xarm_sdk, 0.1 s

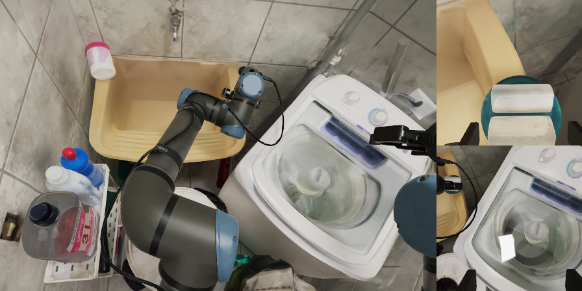R 607 -264 1310, 41 2 -91, 6 -100 0, 88. L 923 32 886, 48 0 -88, -3 -100 -2, 88. Camera 285 91 1721, 45 -3 -89, 24 -96 15
right.set_servo_cartesian([607.0, -263.7, 1310.1, 179.8, -23.9, 3.3])
right.set_gripper_position(850)
left.set_servo_cartesian([923.3, 32.3, 886.0, -178.6, -28.4, -2.5])
left.set_gripper_position(850)

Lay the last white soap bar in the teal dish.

right.set_servo_cartesian([607.0, -263.9, 1310.3, 179.7, -24.0, 3.4])
left.set_servo_cartesian([923.4, 32.3, 906.4, -178.6, -28.7, -2.6])
